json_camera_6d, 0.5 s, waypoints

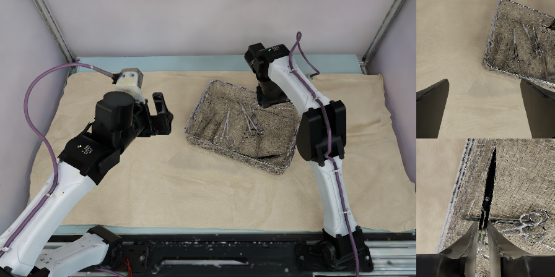R 193 -114 1063, 36 32 88, 0 94 -34, 11. L -138 -59 810, 25 -52 82, 96 1 -28, 83. Camera 934, -1 -52 -86
{"right": {"position": [0.193, -0.114, 1.063], "rotation": [0.934, -0.122, -0.336, -0.001, 0.939, -0.343], "gripper": 0.011}, "left": {"position": [-0.138, -0.059, 0.810], "rotation": [-0.134, -0.855, -0.501, 0.959, 0.014, -0.281], "gripper": 0.083}}

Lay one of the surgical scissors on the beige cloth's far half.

{"right": {"position": [0.188, -0.127, 1.030], "rotation": [0.941, -0.120, -0.315, 0.021, 0.954, -0.300], "gripper": 0.000}, "left": {"position": [-0.138, -0.059, 0.810], "rotation": [-0.135, -0.855, -0.501, 0.959, 0.014, -0.282], "gripper": 0.083}}
